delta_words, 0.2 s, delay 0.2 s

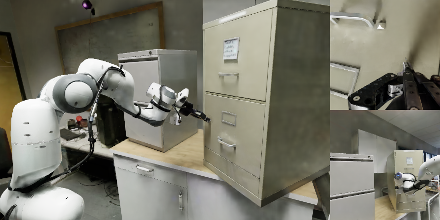R 208 292 907, 85 53 7, -21 22 95, 0. Camera 589, -1 24 97, 100 5 0

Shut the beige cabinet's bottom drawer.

R left 38 up 15 near 19 ccw 3 tipright 1 open 40
